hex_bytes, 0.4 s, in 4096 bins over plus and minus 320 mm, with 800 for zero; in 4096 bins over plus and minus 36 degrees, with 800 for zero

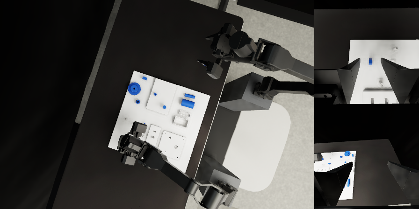R 172 908 237, -71 65 26, 36 2 93, 86. L -136 1141 -114, -51 85 16, 31 1 95, 50. Camera 1196, 0 100 4, 100 0 0

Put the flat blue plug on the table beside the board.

80080080080080080000D7CD80385A7E880181FA86
